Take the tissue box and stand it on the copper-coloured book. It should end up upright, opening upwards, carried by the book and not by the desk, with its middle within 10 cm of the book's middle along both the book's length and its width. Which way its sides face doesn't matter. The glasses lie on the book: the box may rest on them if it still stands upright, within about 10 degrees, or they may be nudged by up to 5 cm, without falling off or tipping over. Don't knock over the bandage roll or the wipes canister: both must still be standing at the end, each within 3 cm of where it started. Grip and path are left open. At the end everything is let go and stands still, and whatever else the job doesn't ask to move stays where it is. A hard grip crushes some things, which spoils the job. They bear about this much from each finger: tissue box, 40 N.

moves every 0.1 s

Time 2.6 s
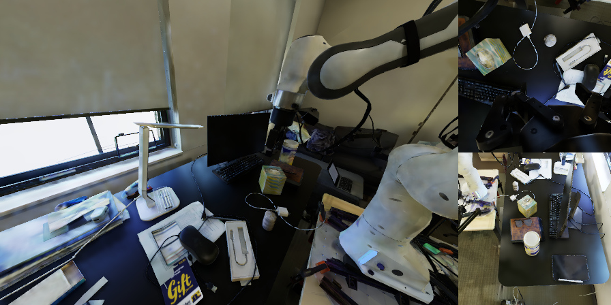C527 R546561367497600505449503414088e648464305

R502502505500502500475
R503503509500505500475
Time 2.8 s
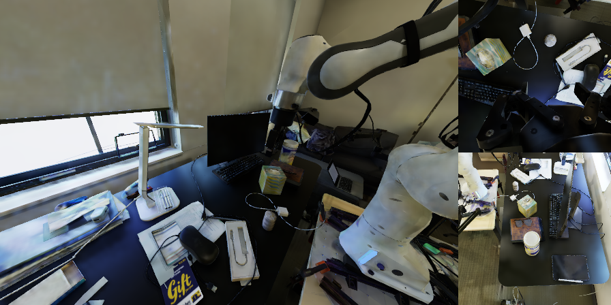C527 R546561367497600505448503414080e648464305

R507508520501510501477
R510512529502514501487
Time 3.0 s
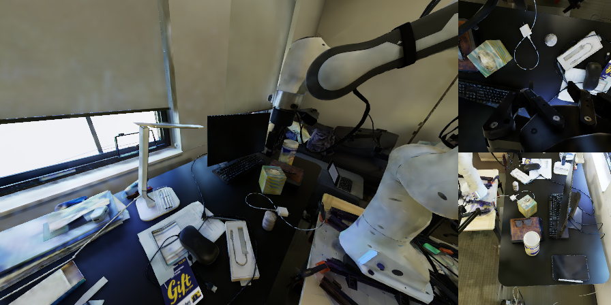C527 R546562369497600505446502416065e648464305

R514518538502518502500
R516522543503520501500
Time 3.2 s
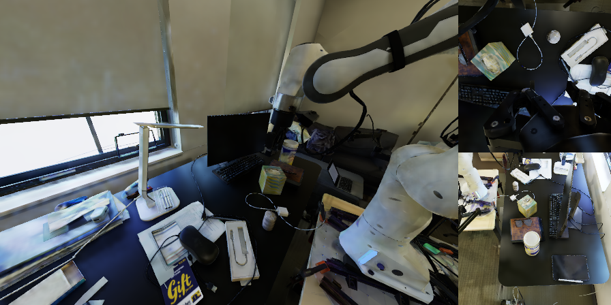C527 R548564374496600505437502422062e646464305

R514519537503517501500
R514520536503517501500
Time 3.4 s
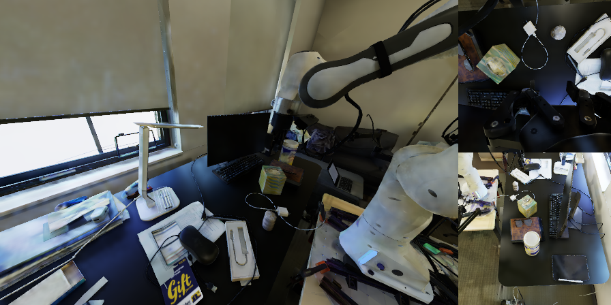C527 R550567380496600506430502428062e643463306

R513522537503519501500
R512519532503516500500
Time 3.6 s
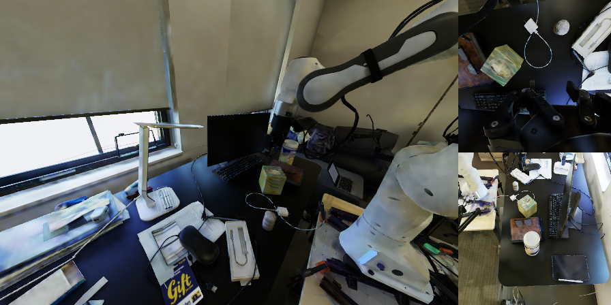C527 R552570384496600508424502435062e641462307

R513522534503517500500
R514525536503519501500
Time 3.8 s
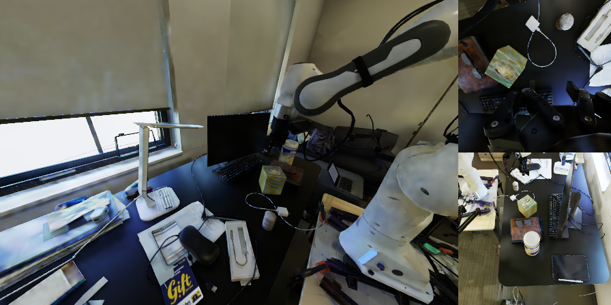C527 R554573389496600509419502442062e638462309

R512522532503516501500
R513525533503517500500
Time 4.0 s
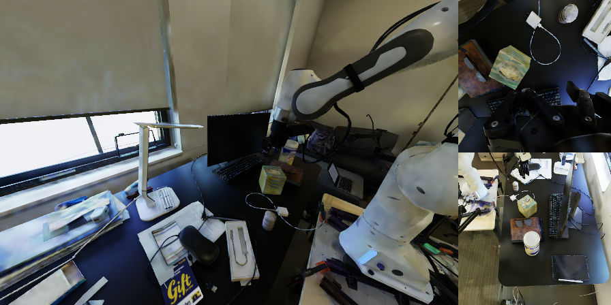C527 R555576392496599510415501447062e636461311

R513527534503519500500
R511524529503516500500
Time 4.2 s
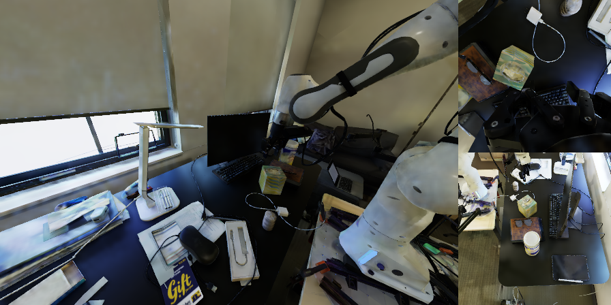C527 R557580398496599511410502457062e633461314

R512528530503517500500
R512530532503519501500
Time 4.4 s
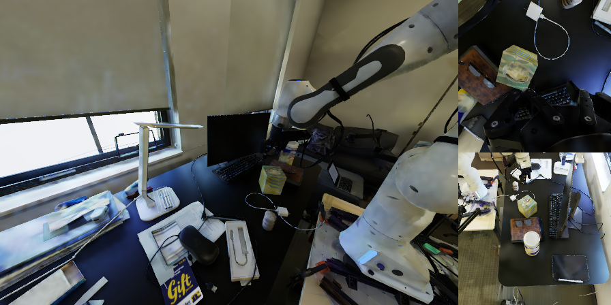C527 R559584402497599512406501465062e630461317

R510526527503516500500
R510531527503517500500
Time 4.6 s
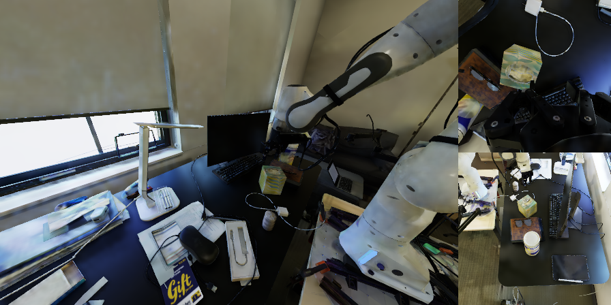C527 R560589405497599514404501473062e627461321

R509531526503517500500
R507529524502516501500
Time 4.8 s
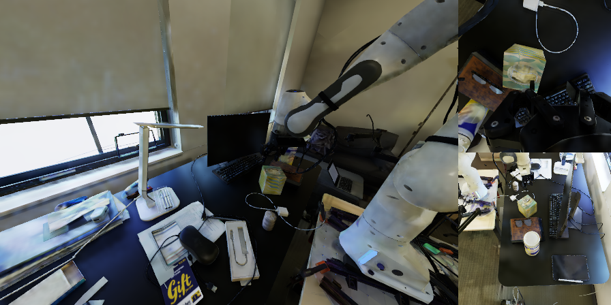C527 R562593408498599515402501482062e624461325

R505527521502514501500
R502523519502512500500
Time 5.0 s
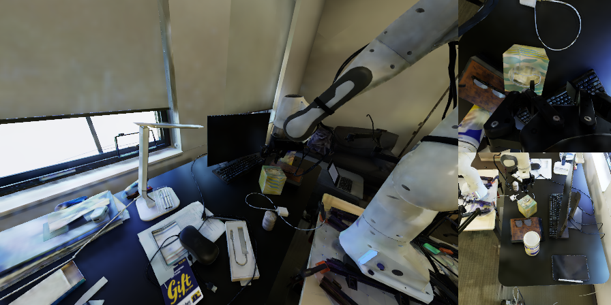C527 R563597411498599515401500489062e622462328

R501520517502510500500
R500515514502508500500
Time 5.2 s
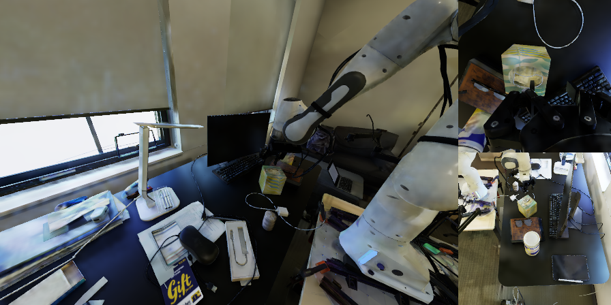C527 R563600412499599516400500494062e620462331

R500512512501506500500
R500510510501505500500
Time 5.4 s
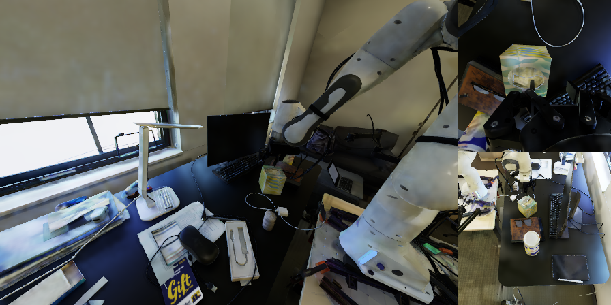C527 R564602413499599516400500497062e618463333

R499509509502504500500
R500509509502504500500
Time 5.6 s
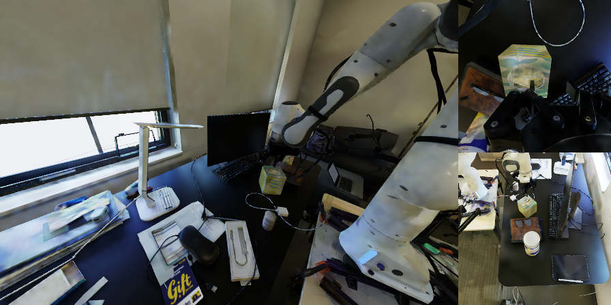C527 R563604414500599516400500499062e618463335

R500507508501503500500
R500507507
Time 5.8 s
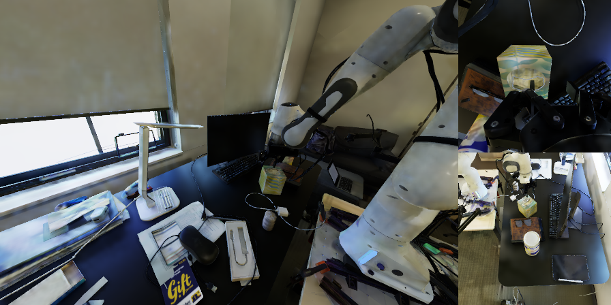C527 R563605414500599516400500500062e617463336

R500506508
R500504507
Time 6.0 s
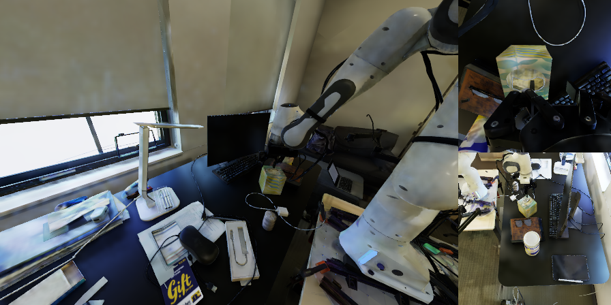C527 R563606414500599516400499501062e616464337

R500502506
R500501506
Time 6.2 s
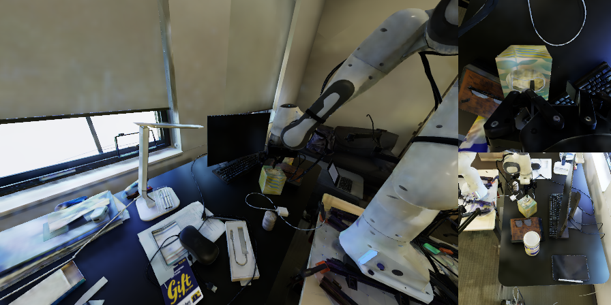C527 R563606414500599516400499501062e616464337

R500500506
R500500506
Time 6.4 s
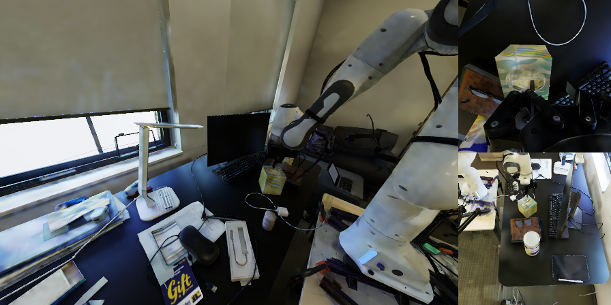C527 R563606415500599516400500501062e616464337

R500500505
R500500503
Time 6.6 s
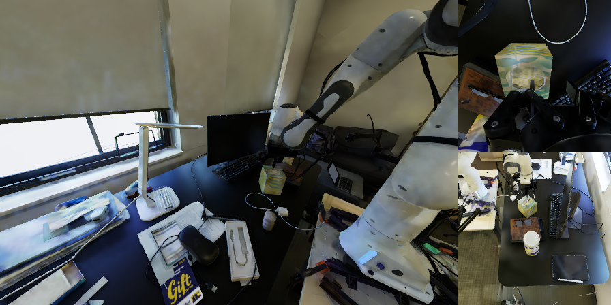C527 R564606416500599517400500501062e616464338

hold
hold
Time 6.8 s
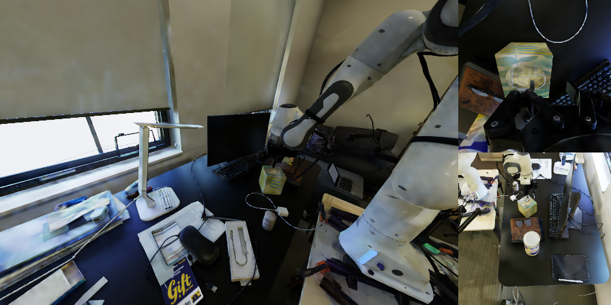C527 R564606416500599517400500501062e616464338

hold
hold
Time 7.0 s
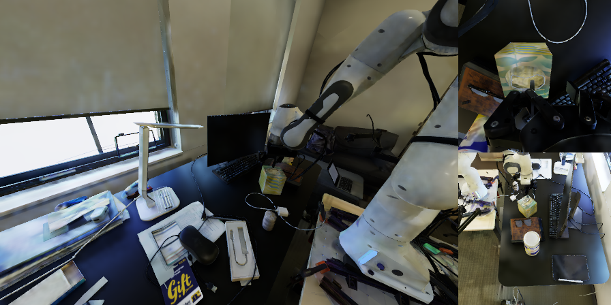C527 R563606416500599517400500501062e616464338

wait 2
R501503502
R501506503
R501509504
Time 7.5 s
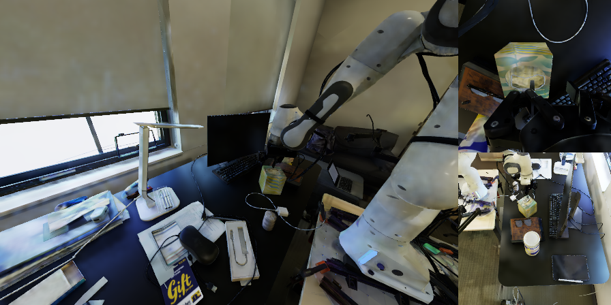C527 R564607416500599517400500501062e616464339

R501512505
R500513505
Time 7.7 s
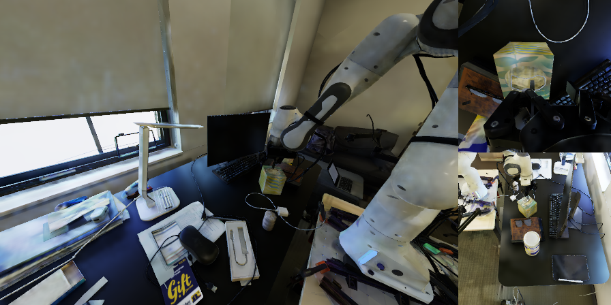C527 R564608417500599517400500501062e615465340

R500513505500501499500
R501513505
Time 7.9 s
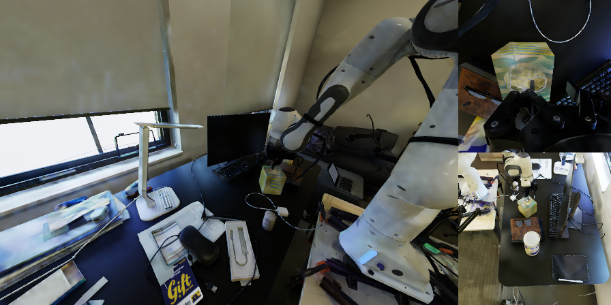C527 R563610417500599517400500501062e614465342

R501513505
R501513506
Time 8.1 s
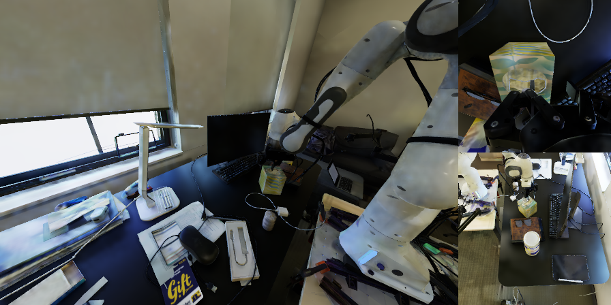C527 R563612417501599517400500501062e613466343

R501513506
R501513505
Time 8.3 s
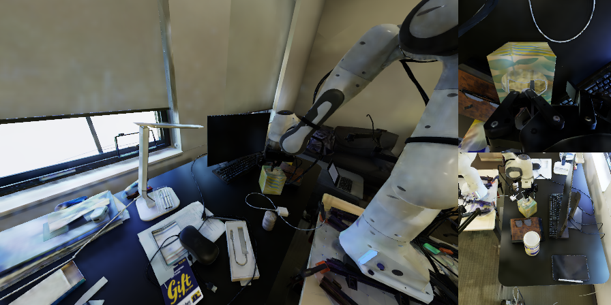C527 R563614418501599517400500502062e612467345

R501512505
R501509504
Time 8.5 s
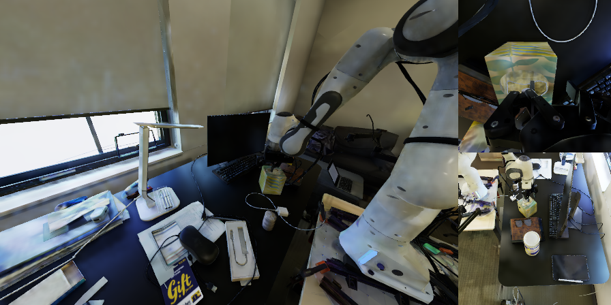C527 R563616418501599517400500502062e611468347

R501508504
R501508504
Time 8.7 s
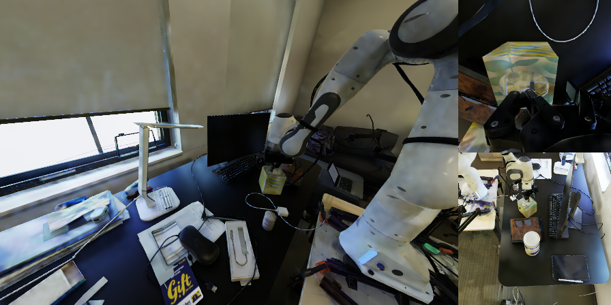C527 R564617418501599517400500502062e611468348

R501508503
R501507503
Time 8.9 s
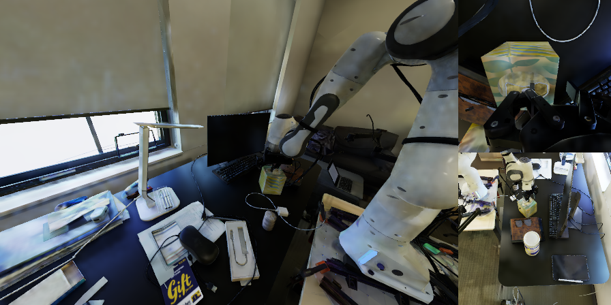C527 R564618419500599517400500502062e610469349

R501507503
R500505502
